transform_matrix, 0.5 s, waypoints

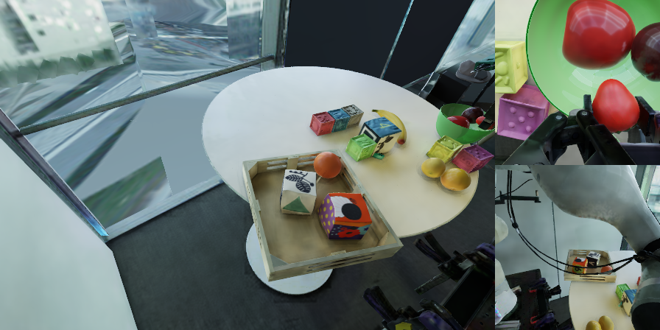R 397 -484 90, -2 1 -100, -2 -100 -1, 44. Camera 323 445 518, 57 -39 -72, -56 -83 0
matrix: 1.000 -0.016 -0.019 0.397 -0.016 -1.000 0.012 -0.484 -0.019 -0.012 -1.000 0.090; gripper: 0.044

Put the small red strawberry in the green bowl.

matrix: 1.000 0.008 -0.003 0.403 0.008 -1.000 0.000 -0.487 -0.003 0.000 -1.000 0.063; gripper: 0.004
